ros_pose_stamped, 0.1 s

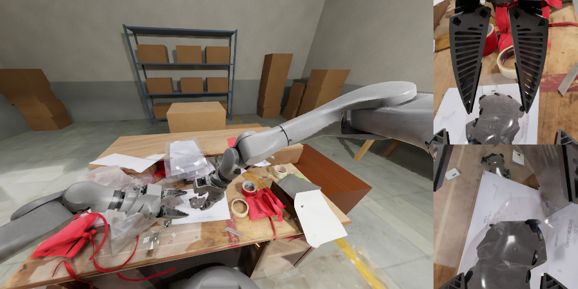R 419 89 129, 16 41 -90, 91 28 29, 58. L 386 162 164, 34 -72 -60, -94 -23 -25, 87. Base. Camera 48 22 679, 85 0 -52, 0 -100 0
right_pose: {position: {x: 0.4195, y: 0.0891, z: 0.1293}, orientation: {x: -0.557, y: -0.800, z: -0.218, w: 0.050}}
right_gripper: {position: 0.0580}
left_pose: {position: {x: 0.3856, y: 0.1622, z: 0.1642}, orientation: {x: 0.669, y: -0.595, z: 0.409, w: 0.175}}
left_gripper: {position: 0.0865}
base: {forward: 0.0000, left: 0.0000, turn_left: 0.000}

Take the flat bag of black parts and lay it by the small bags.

right_pose: {position: {x: 0.4090, y: 0.0798, z: 0.1292}, orientation: {x: -0.560, y: -0.799, z: -0.215, w: 0.040}}
right_gripper: {position: 0.0532}
left_pose: {position: {x: 0.3857, y: 0.1619, z: 0.1644}, orientation: {x: 0.669, y: -0.595, z: 0.409, w: 0.175}}
left_gripper: {position: 0.0881}
base: {forward: -0.0002, left: 0.0000, turn_left: 0.000}
